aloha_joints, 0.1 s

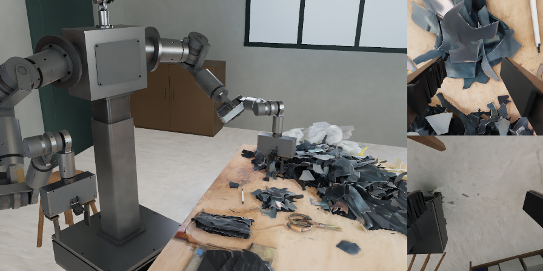R joints 120 -59 -71 -102 10 139 -8, 475 -543 210, -1 -3 -100, -1 -100 3, 96. L joints 31 78 -52 -48 -32 100 44, 692 354 151, 0 0 -100, -98 -20 0, 54. Torso joints 102. Base. Camera 1465 -1103 910, -59 73 -34, 77 63 0
[0.541, 1.359, -0.899, -0.829, -0.563, 1.753, 0.775, 0.56, 2.102, -1.028, -1.246, -1.774, 0.169, 2.432, -0.131, 1.00, 0.102, 0.000, 0.000, 0.000]

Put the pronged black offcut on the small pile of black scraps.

[0.546, 1.357, -0.909, -0.903, -0.563, 1.814, 0.744, 0.83, 2.102, -1.028, -1.246, -1.774, 0.169, 2.432, -0.131, 1.00, 0.102, 0.000, 0.000, 0.000]
